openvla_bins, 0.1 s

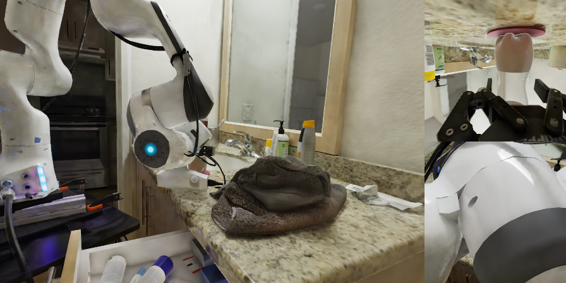R -51 27 758, 18 4 98, -98 -7 18, 74. Camera 216, 4 -99 -14

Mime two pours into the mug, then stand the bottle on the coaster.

127 119 117 128 128 128 213
